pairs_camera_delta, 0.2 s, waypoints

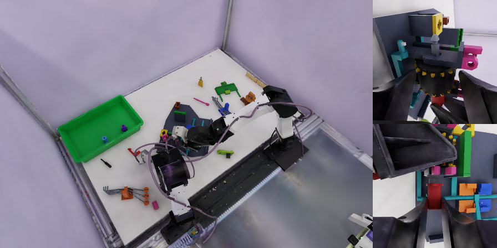R 1 99 1111, -67 14 73, 18 -92 34, 20. L -69 97 1124, -13 -64 76, 6 -77 -64, 71. Camera 1055, 0 -55 -83

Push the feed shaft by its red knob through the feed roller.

R: position x=-16 y=-3 z=-4 rotation rx=+0.4 ry=-2.1 rz=+1.4 grip=-20 | L: rotation rx=+0.0 ry=-0.1 rz=+0.1 grip=+1
